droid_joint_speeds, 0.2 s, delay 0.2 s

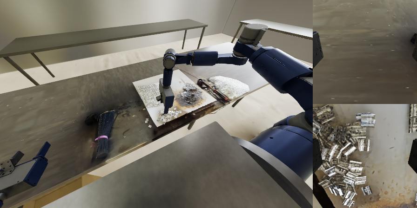R joints 1 65 -6 -82 92 85 -19, 465 -251 76, 0 1 -100, 97 -25 0, 85. L joints -71 -12 166 -153 76 83 -104, 450 398 135, 93 0 -36, -1 -100 -1, 86. Torso joints 557. Base. Head -25 50. Camera 114 -28 594, 58 -28 -76, -42 -91 0

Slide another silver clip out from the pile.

[-0.03, 0.00, -0.01, 0.00, -0.02, -0.02, 0.00, 0.01, 0.00, 0.00, 0.00, 0.00, 0.00, 0.00, 0.00, 0.00, 0.000, 0.000, 0.000, 0.00, 0.00, 0.00]
